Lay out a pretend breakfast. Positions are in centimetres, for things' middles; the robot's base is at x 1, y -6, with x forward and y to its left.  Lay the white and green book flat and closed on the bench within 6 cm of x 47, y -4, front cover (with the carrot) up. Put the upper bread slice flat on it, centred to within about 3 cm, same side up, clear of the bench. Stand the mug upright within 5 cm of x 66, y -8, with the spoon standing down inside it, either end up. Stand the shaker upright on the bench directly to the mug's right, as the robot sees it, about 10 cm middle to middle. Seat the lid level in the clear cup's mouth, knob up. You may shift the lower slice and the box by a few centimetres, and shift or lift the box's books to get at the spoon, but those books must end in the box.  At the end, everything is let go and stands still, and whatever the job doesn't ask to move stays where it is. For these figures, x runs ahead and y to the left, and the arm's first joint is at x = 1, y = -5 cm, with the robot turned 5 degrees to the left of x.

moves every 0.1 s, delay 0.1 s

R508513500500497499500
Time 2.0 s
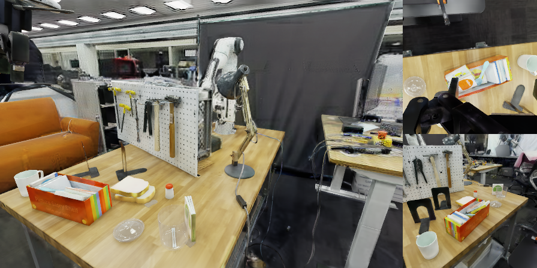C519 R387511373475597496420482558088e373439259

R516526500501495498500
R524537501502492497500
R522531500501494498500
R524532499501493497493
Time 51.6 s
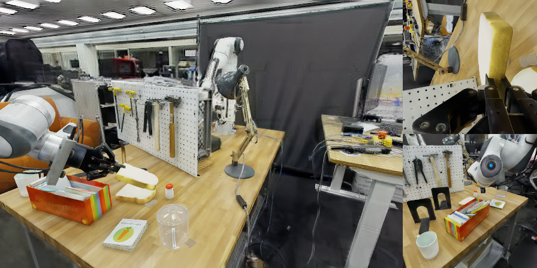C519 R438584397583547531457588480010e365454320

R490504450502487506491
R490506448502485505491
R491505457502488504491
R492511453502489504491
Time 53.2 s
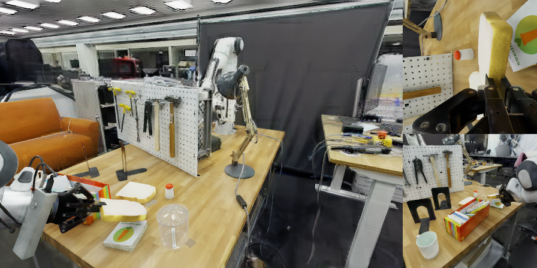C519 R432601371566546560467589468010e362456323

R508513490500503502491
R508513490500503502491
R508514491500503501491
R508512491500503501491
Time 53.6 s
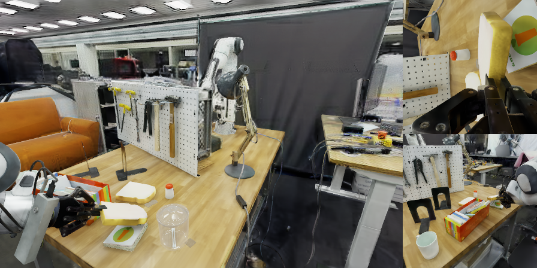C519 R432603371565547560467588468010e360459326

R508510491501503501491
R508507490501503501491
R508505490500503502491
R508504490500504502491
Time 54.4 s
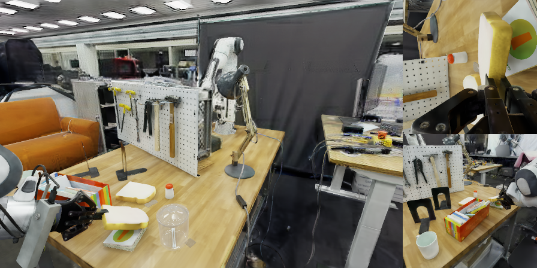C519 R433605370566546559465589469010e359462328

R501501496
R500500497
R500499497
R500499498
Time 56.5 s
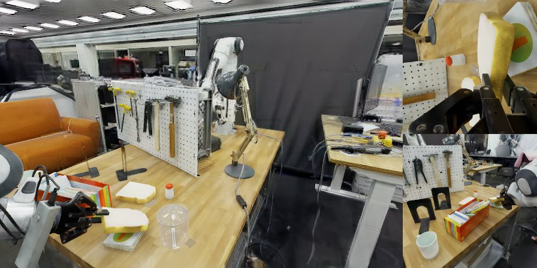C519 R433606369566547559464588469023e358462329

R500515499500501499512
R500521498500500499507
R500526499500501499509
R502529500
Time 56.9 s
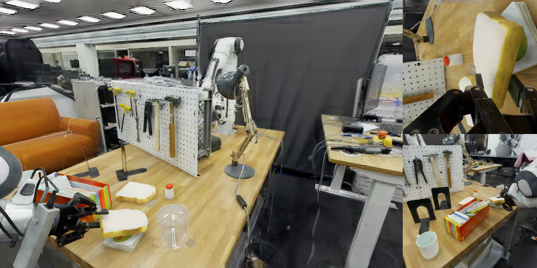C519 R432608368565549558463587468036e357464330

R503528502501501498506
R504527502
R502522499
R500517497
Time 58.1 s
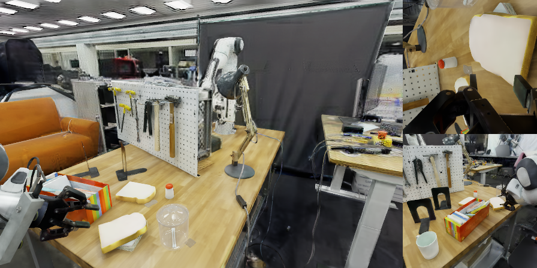C519 R423599366566559547451581468049e366451315

R443456511499509518500
R452467510498509515504
R455474512496509513500
R457478516496508511500
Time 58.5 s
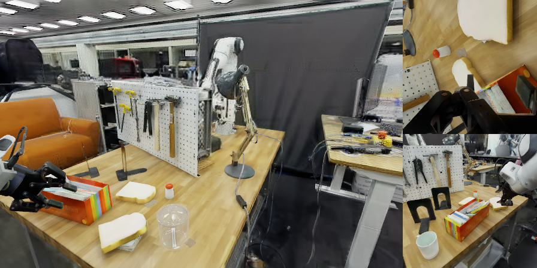C519 R404588370558572539432569475058e383440295

R469485515497506506500
R470488521497505505505
R469492525497505504505
R464494530496506505500
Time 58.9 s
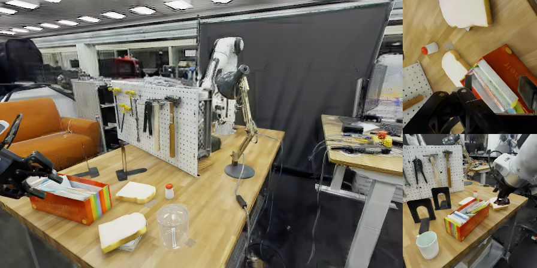C519 R395585373554577534425562479063e386439291

R471496527497505503500
R472500530496504502500
R471504532496504501500
R467506536496505502500
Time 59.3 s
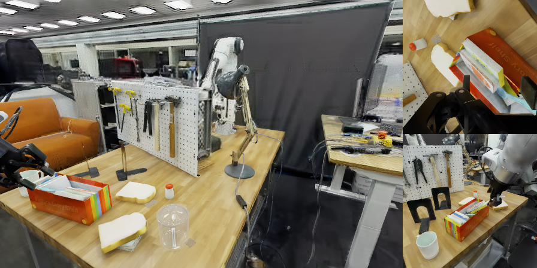C519 R384583381549582529418555483063e381439294

R473507532497504500500
R472510534496504500507
R471512535496504501507
R466512538496505502506e462517534
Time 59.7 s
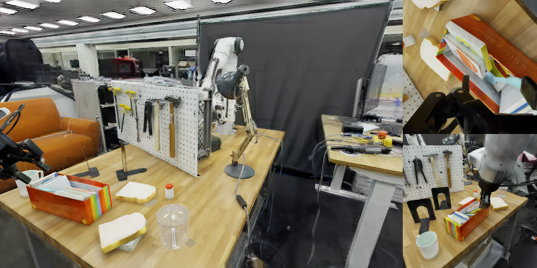C519 R376583387547585525415551486070e375441298

R472512533496504501500e468516530
R471514533496505503500
R472516532495506504500
R468517535495507506500
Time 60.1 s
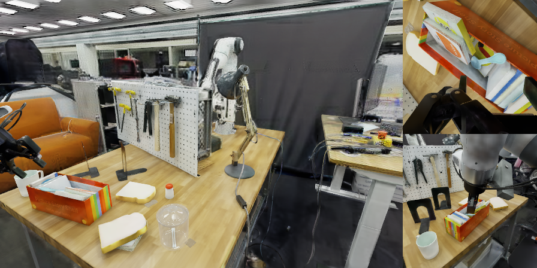C519 R367584395543588521412546491070e368444304

R473516530495505504500
R471518530495506506508
R468520530494507507508
R463521533494508509506
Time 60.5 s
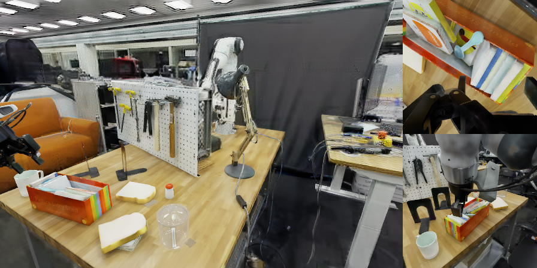C519 R358585403537592517407538497078e363447309

R471520527494506507500
R470522527494507508500
R468524526493509510500
R467523525493509511500
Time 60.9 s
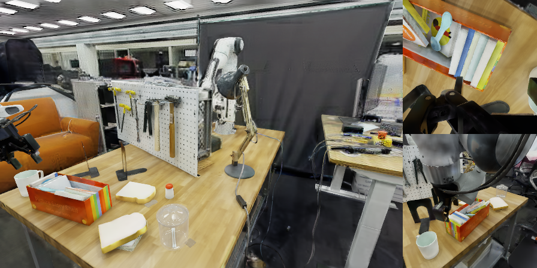C519 R349587411527595513404527505078e360452315

R463524527493510512507
R463525525492510513507
R464525523492509513505
R473523516493505509500
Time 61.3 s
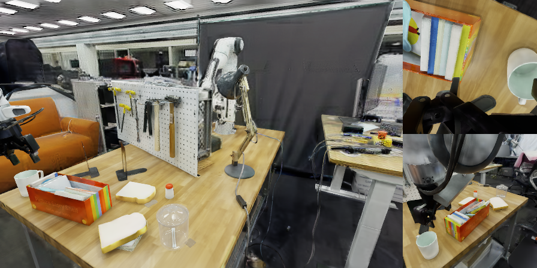C519 R340590418515598508402514515085e359456321

R476522514494504508500
R477521510494504507500
R477519509493504507500
R479519508493503507500
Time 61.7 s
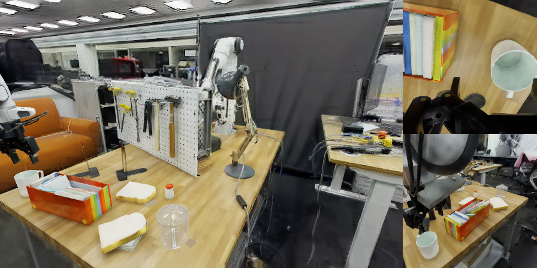C519 R335592423509599506402507521085e358459325

R481518506494502506500
R483518505494502506500
R483518503494502505500
R483518503494502505500
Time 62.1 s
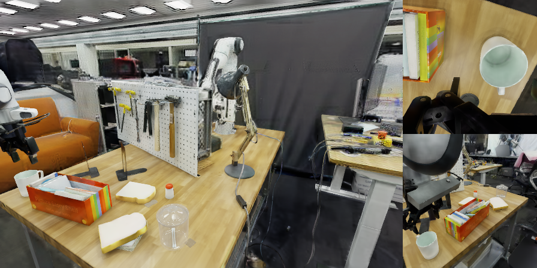C519 R333593425505600505403503524085e358462328

R483518503494501505500
R486517501494501505500
R488516499494500504500
R490515497494499503500
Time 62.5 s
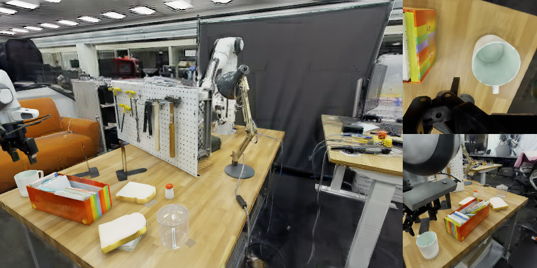C519 R331593427502600505404501527085e358463329

R491515496494499502500
R491515496495499502500
R491515496495499502500
R492513497496499502500
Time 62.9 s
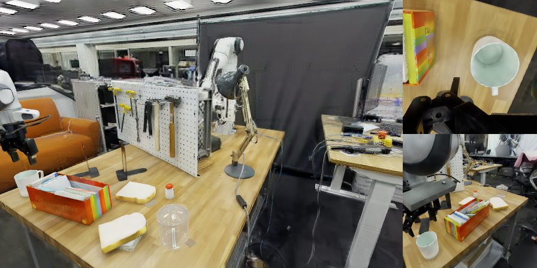C519 R330595426501600503404500526085e358464330

R495509499497499501500
R498505501
hold
hold
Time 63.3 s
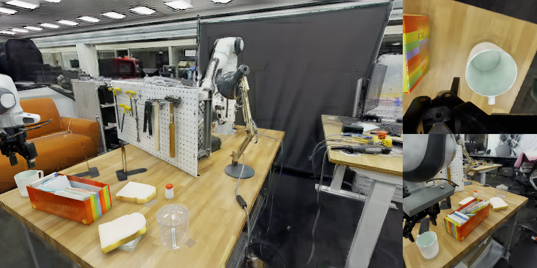C519 R328598426500600500403500526085e358466332

R500497499
R500498498
R500498498
R501498498
R501498498
R501498498
R501498498
R501498498
R501498498
R501498498
R501499497
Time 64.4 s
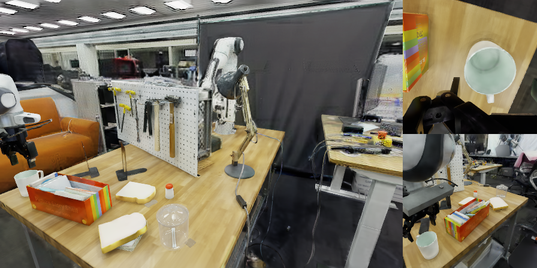C519 R328597427500600500403500525085e358466332

R501500497
R501500497
R501500498
hold
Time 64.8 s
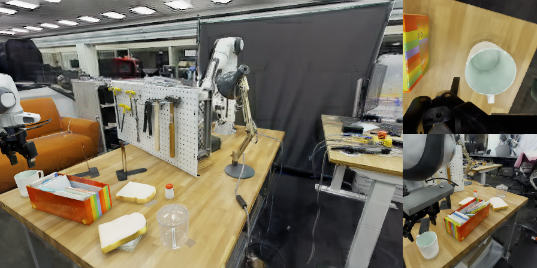C519 R328597426500600500403500525085e358466332

hold
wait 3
R500510501
R500518501
R499526502
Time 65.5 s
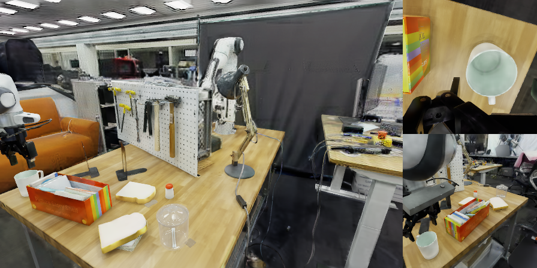C519 R329598425500600499403500526085e358466332

R498531504
R497530506
R497527506
R496523507
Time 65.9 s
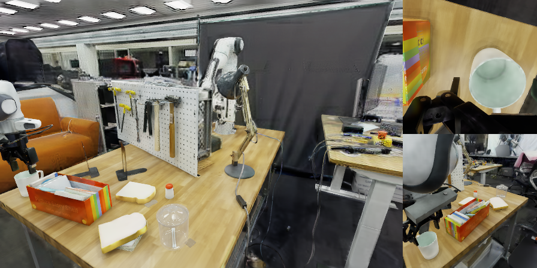C519 R329604424501600499403501525085e357468334

R496520508
R495518509
R495516509
R496518508
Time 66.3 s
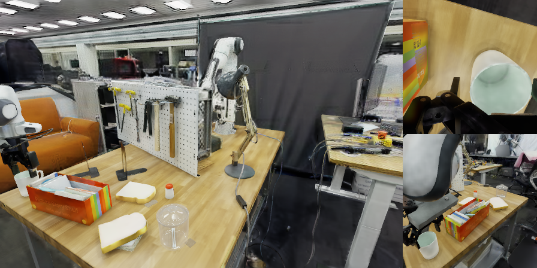C519 R329607424501600499403501525085e357470335

R496521508
R497522508
R498522507
R498522507
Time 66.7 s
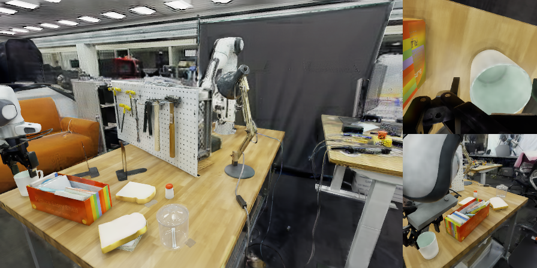C519 R329607424501600500403501525085e357470335

R499521507
R497516509
R496510511
R496507510
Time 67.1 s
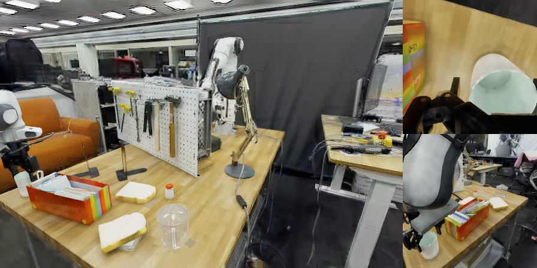C519 R329611424501600499403501525085e356472336

R497504508
R499502505
hold
hold
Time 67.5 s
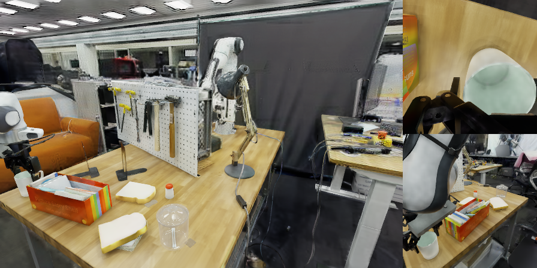C519 R328612427500600500403500526085e356474338

R500499498
R500499497
R500499497
R500499498
R501499498
R501499498
R501499498
R501499498
R501499498
R501499498
R501499498
R501499498
R501499498
R501499498
R501499498
R501498499
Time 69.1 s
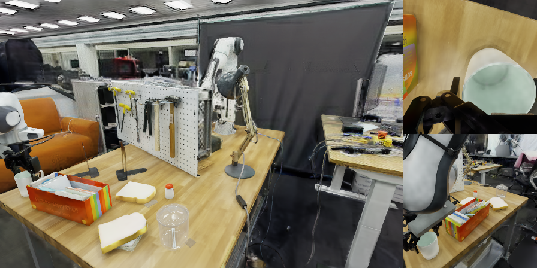C519 R328613426500600500403500526085e356474338

R501498499
R500498500
hold
hold
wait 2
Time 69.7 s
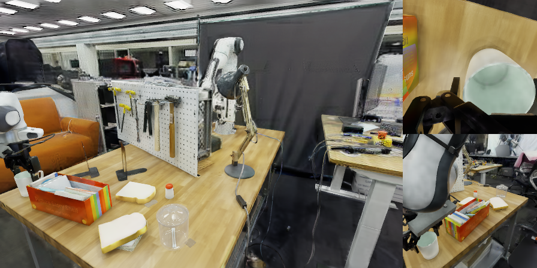C519 R328612426500600500403500526085e356474338

hold
R500500500500500500460
R500500500500500500460
R500500500500500500460
R500501500500500500460
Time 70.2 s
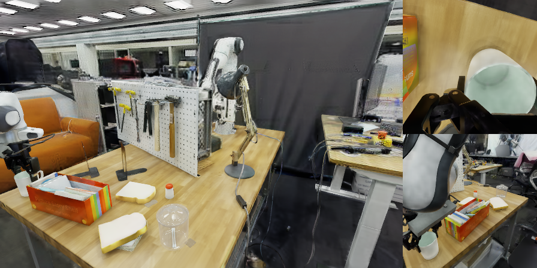C519 R328612426500600500403500526073e356474338

R500501500500500500460
R500501500500500500460
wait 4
R502481500
R503461500
R510440499
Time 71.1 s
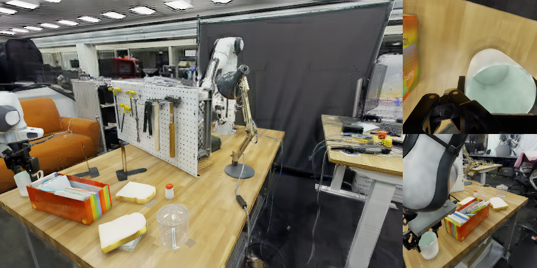C519 R328610427500600501403500526073e357471336

R518425495499501500490
R535426491499502499490
R548433486499503499490
R556454484499503499490
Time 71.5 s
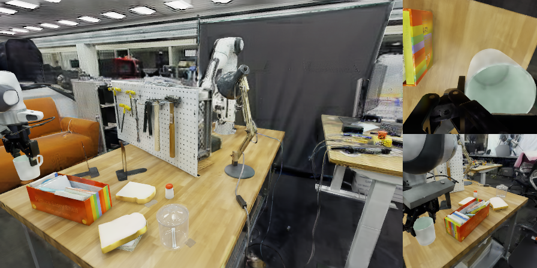C519 R334590427499600501404498527073e362462330

R557471483499502499490
R554483483499502498490
R538491486
R536494489499501499490
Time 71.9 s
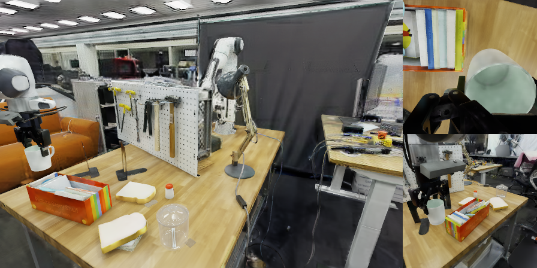C519 R350583424499600500405499530073e368455324

R538495491500501499490
R545496492500502499490
R536496494
R537496495
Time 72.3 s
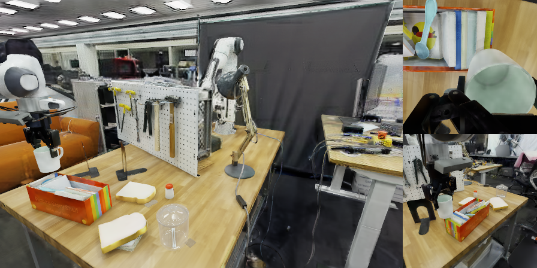C519 R361583421500600499405500532073e371453322

R538497495501502500490
R543498494
R535498496
R536498496502502500490
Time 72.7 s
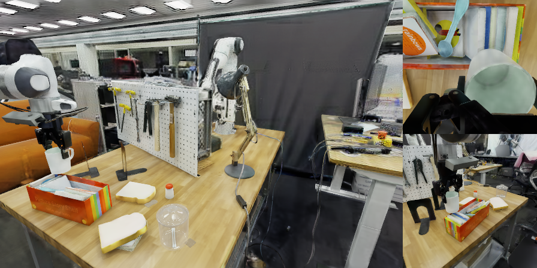C519 R373583419500600498406501533073e375452321

R537498496
R542498495502502500490
R534498496
R536498496502502500490
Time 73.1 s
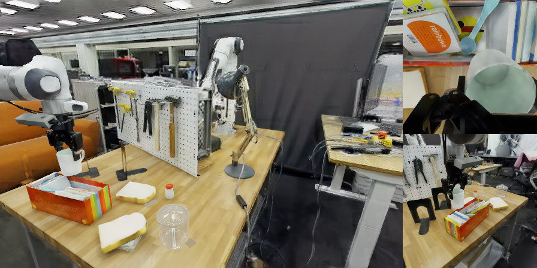C519 R384584417500600499406501535073e378451320

R537498496502502500490
R542498496502503500490
R534498498
R536498498
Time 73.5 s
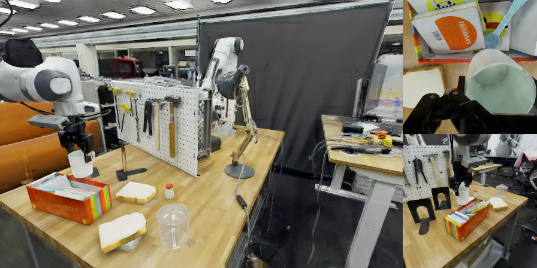C519 R396585415500600499407501537073e381450320

R538498497501502500490
R543499496
R534498498
R536499498501502500490
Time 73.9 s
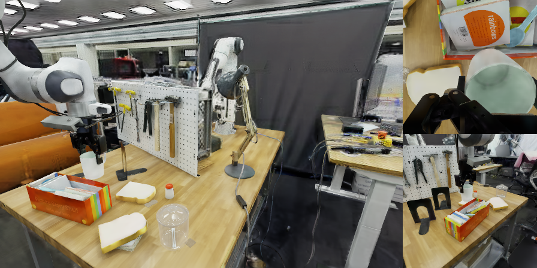C519 R407585412500600499408501538073e384450320

R538500498
R544501498501502500490
R536501499
R538503500501502500490
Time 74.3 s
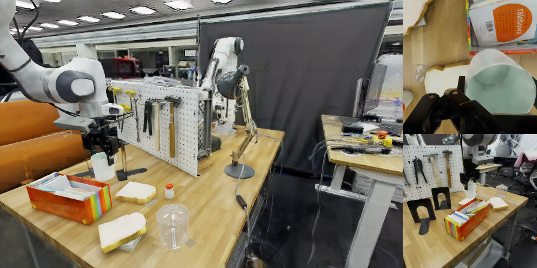C519 R418585410500600499408500540073e387450319

R540504500
R545505500501502499490
R538504503
R540504505501502499490
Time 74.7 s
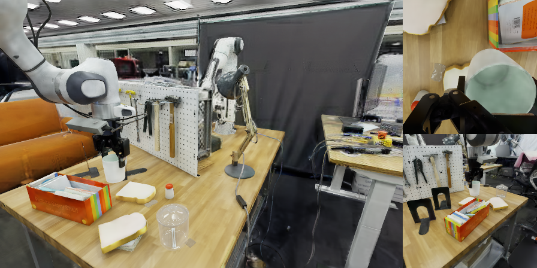C519 R429585407499600499409500542073e390451320

R542504506
R548504506501502499490
R541504507
R543504507500502499490
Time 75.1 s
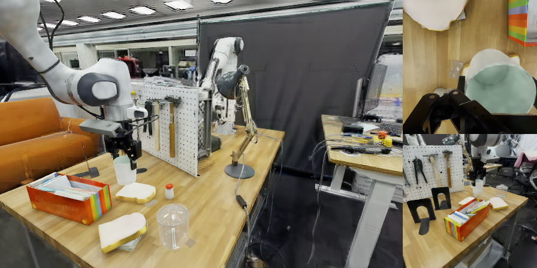C519 R440586405499600500410499543073e394452321

R544505507500502499490
R549505505
R540505505500502499490e518513512
R542506505
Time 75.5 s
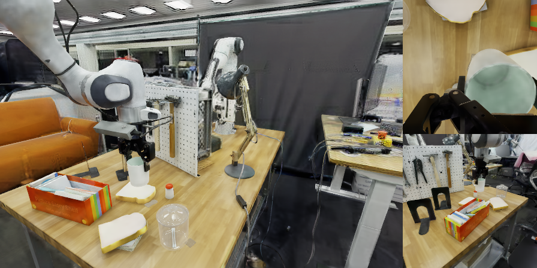C519 R452587404500600501411500545073e398454322

R543507505499502500490
R547508505
R538507506
R538511506499502501490
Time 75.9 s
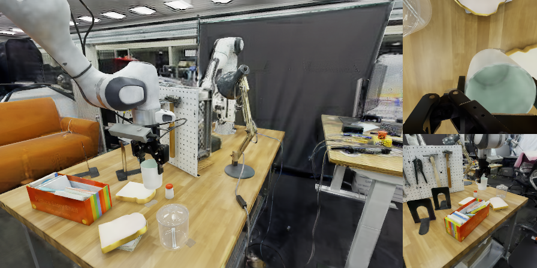C519 R464588401501600501412500547073e402456324

R539514506
R544517506499502501490
R536514507
R530524508500502501490
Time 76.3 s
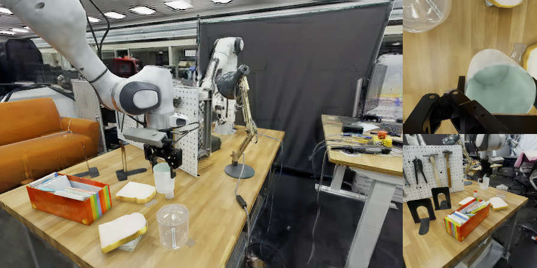C519 R474592400500600500413500549073e407460327

R523532509
R520537510500502500490
R518531511
R516529512
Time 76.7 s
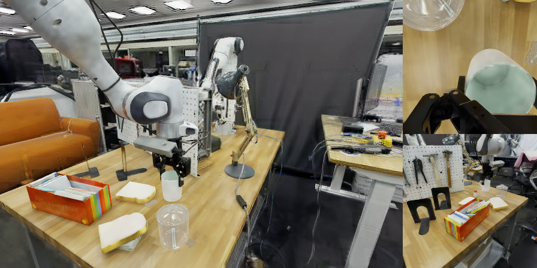C519 R479600398499600499414500551073e411465330

R512526513
R510523513
R509521513
R509518512
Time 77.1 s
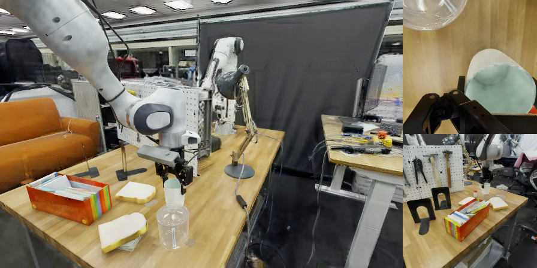C519 R480606399500600499414500551073e413469333

R509514512
R509513512
R508512512
R507513512
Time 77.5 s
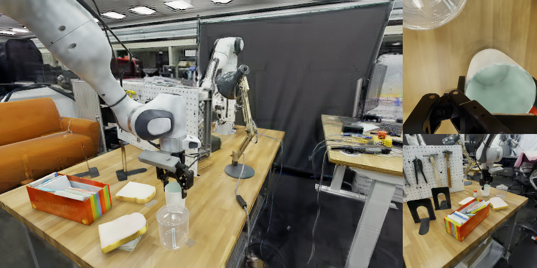C519 R480609399500600499414500551073e414472334

R507513511
R507511511
R507508511
R507505511
